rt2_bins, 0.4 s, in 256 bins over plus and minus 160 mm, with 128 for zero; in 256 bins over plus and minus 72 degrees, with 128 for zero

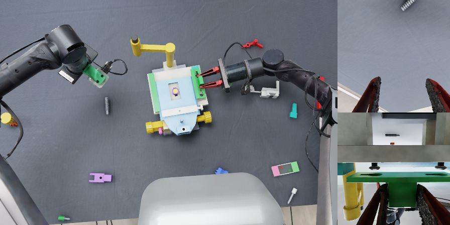R 510 -99 128, -8 96 -26, -100 -8 1, 27. L 543 267 229, 18 13 -98, -74 67 -5, 51. Camera 169 47 1035, 26 -3 -97, -10 -99 0

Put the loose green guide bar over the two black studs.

0 129 127 124 128 128 128 255 128 128 128 128 128 128 128
